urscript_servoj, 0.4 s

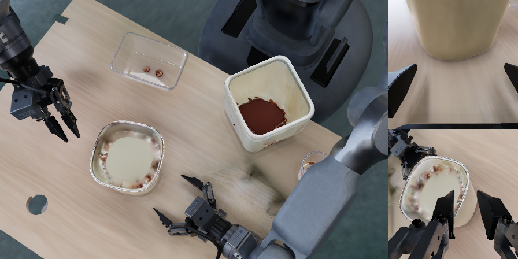R joints -128 -43 70 75 105 -25 -41, 613 -191 201, 27 66 -70, 65 -66 -37, 27. L joints 5 -77 29 -18 -40 -26 86, 581 6 24, -11 -94 -32, -99 12 0, 97. Camera 723 165 1103, -26 -17 -95, -53 85 0
servoj([-2.2264, -0.7439, 1.2272, 1.3012, 1.8261, -0.4418, -0.7111]) # right
rq_move(185) # right
servoj([0.0821, -1.3519, 0.5067, -0.3195, -0.6895, -0.4470, 1.4950]) # left
rq_move(3) # left

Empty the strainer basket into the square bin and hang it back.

servoj([-2.1909, -0.7577, 1.1736, 1.3038, 1.8505, -0.4288, -0.7277]) # right
rq_move(184) # right
servoj([0.0796, -1.3510, 0.5043, -0.3219, -0.6916, -0.4465, 1.4948]) # left
rq_move(0) # left
